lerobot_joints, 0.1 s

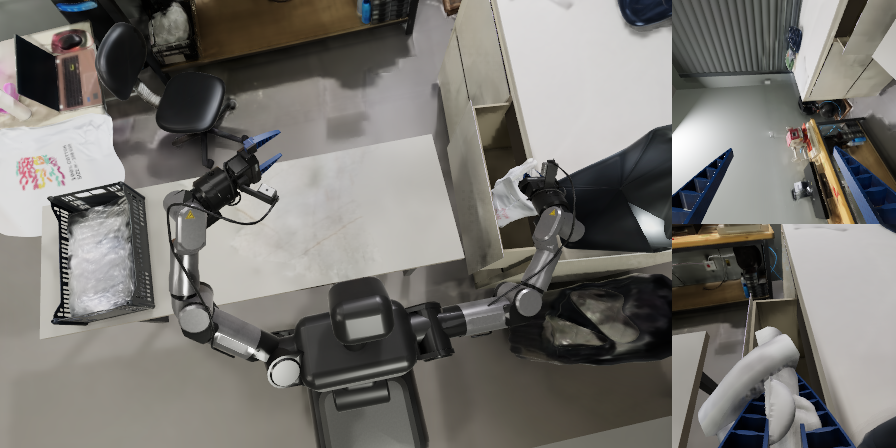R joints -2 -84 -26 -55 76 -50 53, 442 -707 229, 83 -13 -53, -15 -99 1, 18. L joints 51 144 100 -60 -24 -56 37, 509 100 630, 51 -84 -17, -9 15 -98, 101. Camera 11 -3 1570, 27 -1 -96, -18 -98 -4
{"right_j1.pos": -2.2, "right_j2.pos": -84.1, "right_j3.pos": -26.1, "right_j4.pos": -55.4, "right_j5.pos": 76.2, "right_j6.pos": -50.3, "right_j7.pos": 52.7, "right_grip.pos": 18, "left_j1.pos": 51.1, "left_j2.pos": 143.6, "left_j3.pos": 99.9, "left_j4.pos": -60.1, "left_j5.pos": -23.5, "left_j6.pos": -56.3, "left_j7.pos": 37.0, "left_grip.pos": 100}

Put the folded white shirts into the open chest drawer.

{"right_j1.pos": -3.6, "right_j2.pos": -84.1, "right_j3.pos": -24.1, "right_j4.pos": -54.9, "right_j5.pos": 76.2, "right_j6.pos": -50.8, "right_j7.pos": 52.8, "right_grip.pos": 0, "left_j1.pos": 51.1, "left_j2.pos": 143.6, "left_j3.pos": 99.9, "left_j4.pos": -60.1, "left_j5.pos": -23.5, "left_j6.pos": -56.3, "left_j7.pos": 37.0, "left_grip.pos": 100}
